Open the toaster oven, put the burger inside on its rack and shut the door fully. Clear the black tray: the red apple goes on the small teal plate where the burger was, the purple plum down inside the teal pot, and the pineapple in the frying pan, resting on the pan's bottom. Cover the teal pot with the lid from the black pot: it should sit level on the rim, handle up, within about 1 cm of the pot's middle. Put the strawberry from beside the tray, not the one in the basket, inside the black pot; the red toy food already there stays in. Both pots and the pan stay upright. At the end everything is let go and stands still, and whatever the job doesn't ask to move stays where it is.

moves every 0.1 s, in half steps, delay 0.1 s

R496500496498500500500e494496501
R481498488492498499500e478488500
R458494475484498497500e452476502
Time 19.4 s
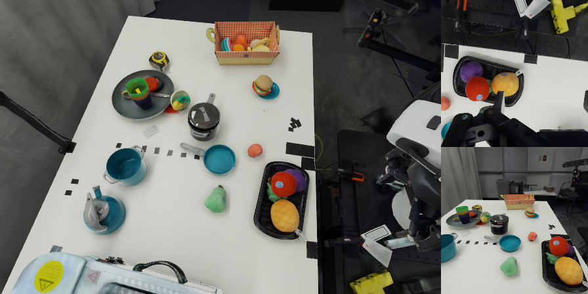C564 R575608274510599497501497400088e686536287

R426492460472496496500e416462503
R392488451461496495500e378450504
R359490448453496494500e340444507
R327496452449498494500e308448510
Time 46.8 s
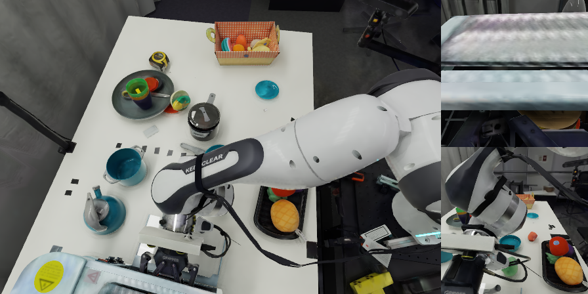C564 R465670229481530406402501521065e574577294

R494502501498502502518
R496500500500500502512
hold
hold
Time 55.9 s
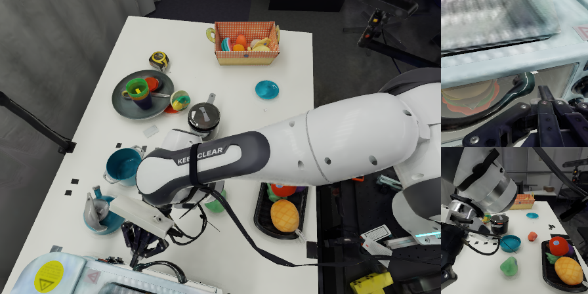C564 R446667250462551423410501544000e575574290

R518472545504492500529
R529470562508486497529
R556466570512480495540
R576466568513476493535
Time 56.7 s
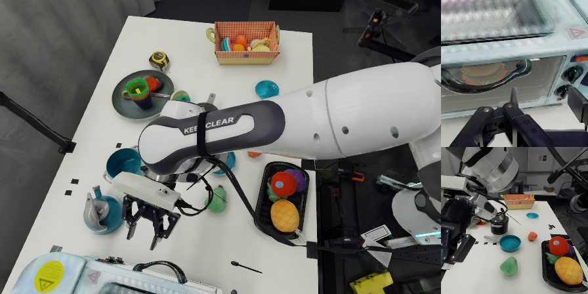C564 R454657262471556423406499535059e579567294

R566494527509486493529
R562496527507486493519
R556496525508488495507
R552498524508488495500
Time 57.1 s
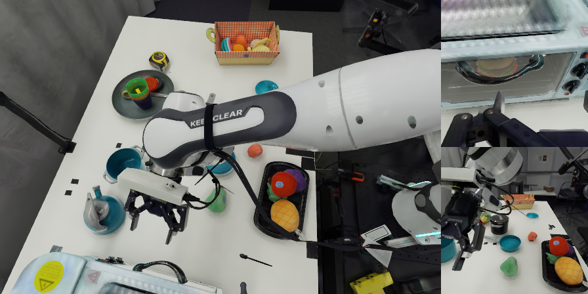C564 R459656264475559423405500531088e581563294

R550498522506488496500
R548498522506488496500
R548498522506488498500
R544498522506490498500
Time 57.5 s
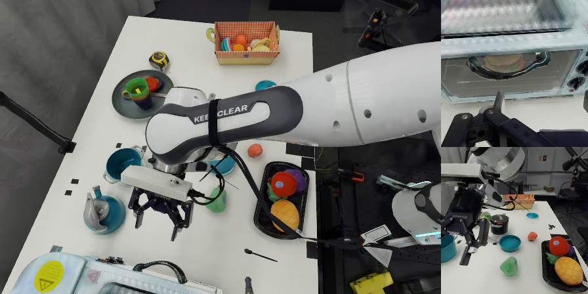C564 R462655266477560423404500529088e582561295

R540500519506490498500
R535502515504490498500
R533504513504492498500
R531506513504492498500
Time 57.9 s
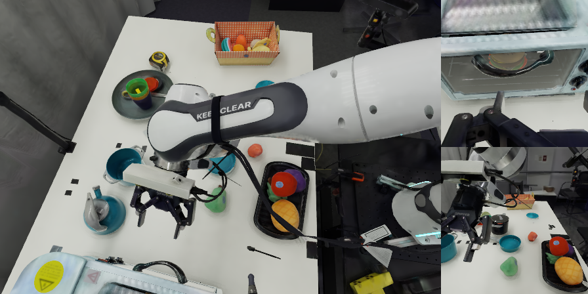C564 R463654266478560423404500528088e583560295

R529506516504492498500
R525504512504494500500
R517500509
R508498503
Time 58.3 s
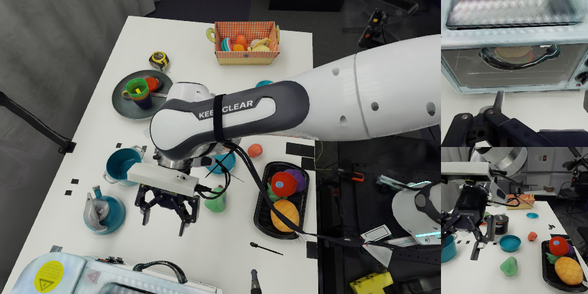C564 R466655268481562424403501525088e584559295

hold
hold
R498502498
R498504498
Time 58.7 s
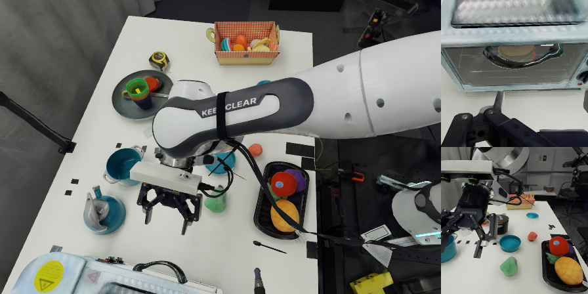C564 R467654268481562424403500525088e585558295

R496504498
R496502498
R496502498
R496502498
R496502498
R496502498
R500506502502498502500e498502500
R515512515508494503500e506492501
R537522533519486508500e518480502
R567532553531478515500e533462505
R597536574542468521500e553442508
R626534590548456526500e571424508
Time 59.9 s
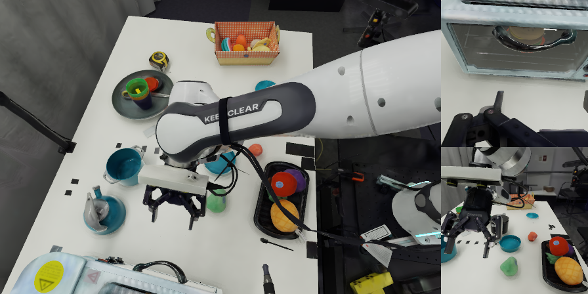C564 R473660274486571431401492513088e587556295

R653528596552444528500e589412509
R673524598555434530500e605406507
R687520597557422531500e617404504
R696516592557412531500e627408501
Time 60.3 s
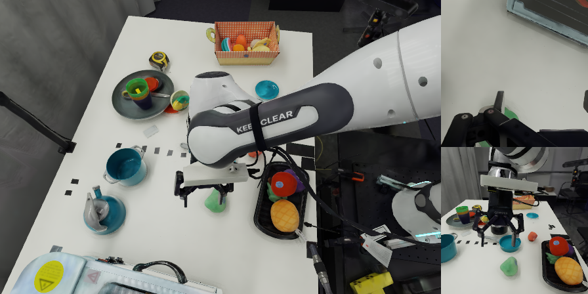C564 R495667290495587451405481475088e597546296

R698512586555404530500e634412497
R695506576551398528500e638422492
R686504565546396524500e638430490
R671500554540398523500e635442487
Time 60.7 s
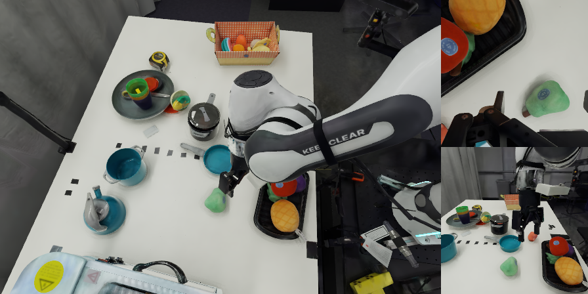C564 R522671303503597477434484426088e612536296

R654498541536404519500e627452485
R635496533529412516500e617462482
R612494523525424514500e603470483
R586492515519440510500e585478485
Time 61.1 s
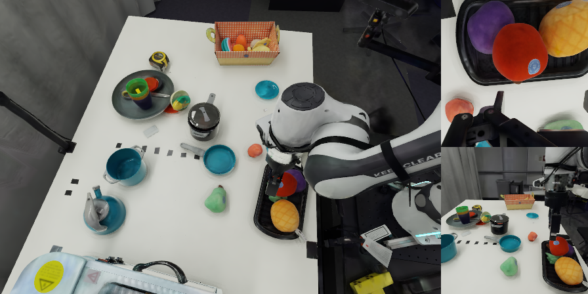C564 R543673309504600494478495403088e626530294

R557490509513460509500e565486489
R529488508509478507500e544490492
R511488507505490508500
R501490508502496506500
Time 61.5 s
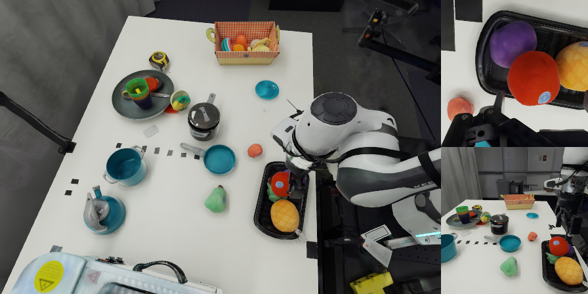C564 R550673309502600500495500400088e633528293

R497490508502498506500
R497490508
R497490508
R499492506
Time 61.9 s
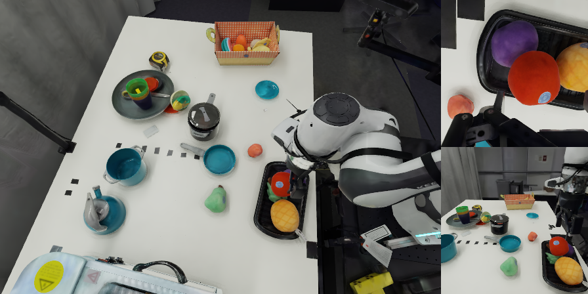C564 R550672309501600500496500400088e634528293

R501492506
R502494504
hold
hold
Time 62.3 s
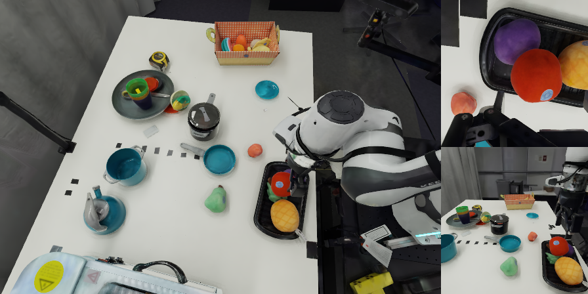C564 R550671310500600501496501400088e636528293

hold
hold
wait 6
R500528500
R502556500
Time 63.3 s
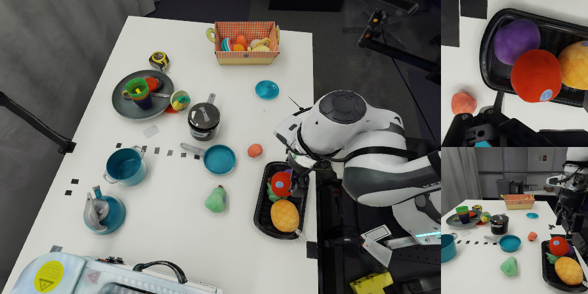C564 R550671310499600501496501400088e635528293

R502578500
R502592500
R500596500
R496596500
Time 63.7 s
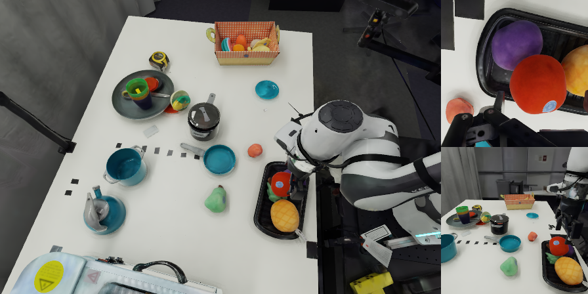C564 R551681310498600501496501400088e628530294

R494570501
R492546503
R490522503
R486508503
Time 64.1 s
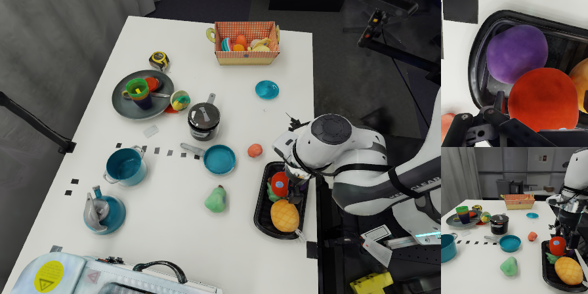C564 R552689310500600501496501400088e620532296

R486504503
R488504503
R492506503498502498460
R496508500498502498460
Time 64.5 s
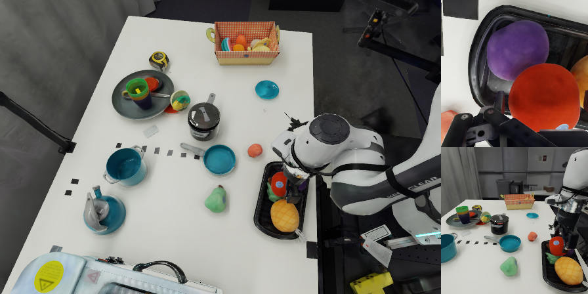C564 R550689310499600501496501400087e619533296

R500508500498500496460
R502506498498500498471
R502504496498500498477
R504502496500500498477
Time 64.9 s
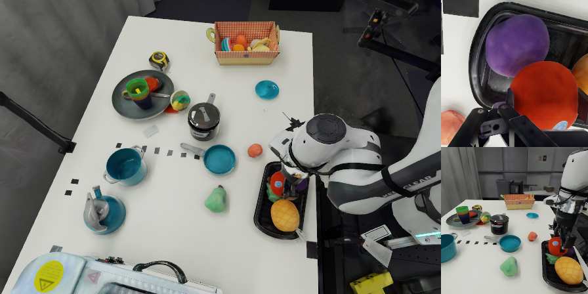C564 R550690310499600501495501400067e618533296

R504500498500500498477
R504500498
hold
hold
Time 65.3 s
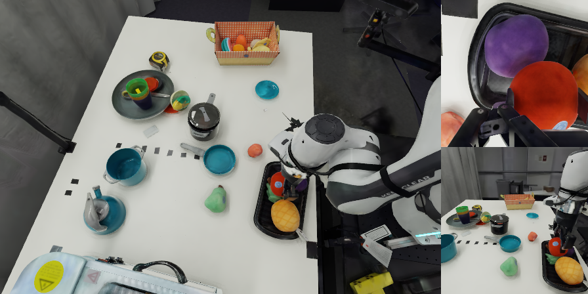C564 R550690310500600500495500400067e618533296

hold
R500468522
R500438544
R498438574
R498444596
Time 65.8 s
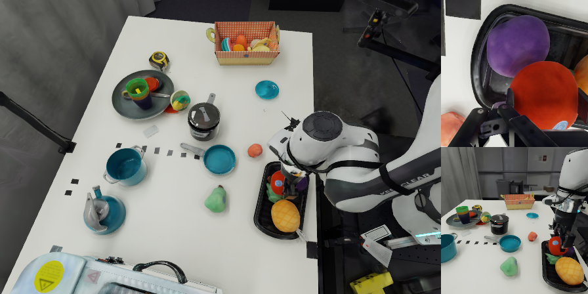C564 R550687314502600500496500400067e619533297

R501458608
R503474580
R501482578
R497486579
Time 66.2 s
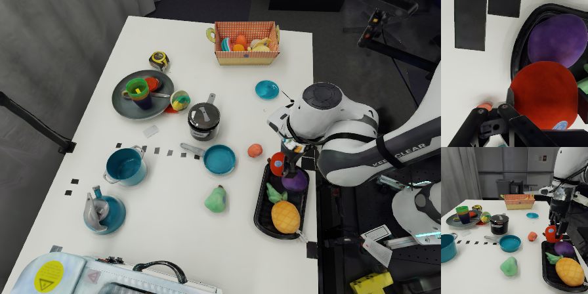C564 R550683327501600501495501400067e622532299

R494488591
R494492577
R493496583
R493500587
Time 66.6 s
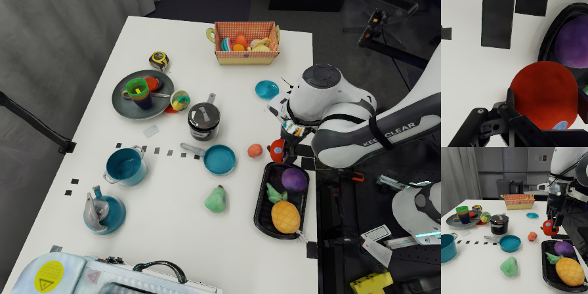C564 R550682338500600500495500400067e622533302

R492500597
R493500579
R493500585
R491498587
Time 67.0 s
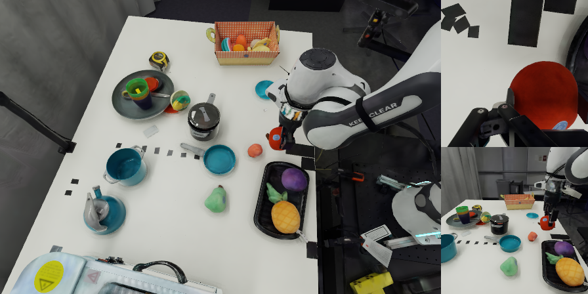C564 R550682349501600500495500400067e619534305

R492498599
R493496581
R493498587
R493498589
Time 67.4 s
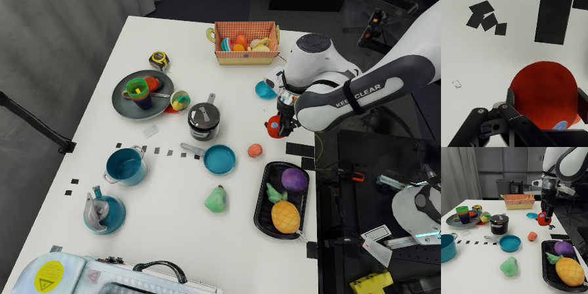C564 R550682361501600500495500400067e616536309

R492498599
R493498581
R493498587
R494498591
